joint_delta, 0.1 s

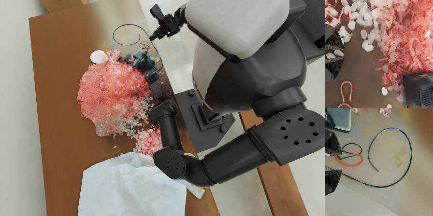R joints 66 -22 -30 -129 -75 11 -43, 134 -553 113, 36 -53 -77, -83 -56 0, 25. L joints -60 14 -111 -98 84 38 35, 232 -120 13, 14 -40 -91, -95 -33 0, 13. Camera 299 184 943, -9 -27 -96, -95 31 0

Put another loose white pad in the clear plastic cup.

R500500500500500500500501 L489508509477519512515487
